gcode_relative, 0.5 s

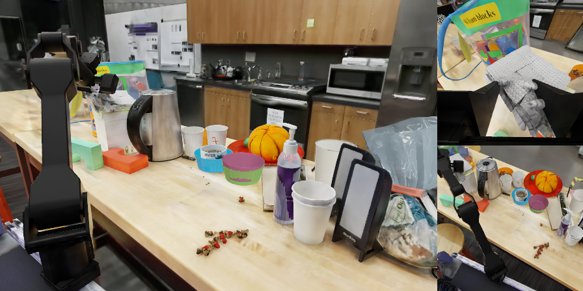R 407 490 212, 70 41 -58, 44 -89 -10, 53. Camera -166 -405 357, 78 54 -33, 57 -82 0

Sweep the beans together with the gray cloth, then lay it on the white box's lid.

G91 G1 X6.2 Y-0.6 Z-2.5 A-0.4 B-1.2 C0.0 S46.8
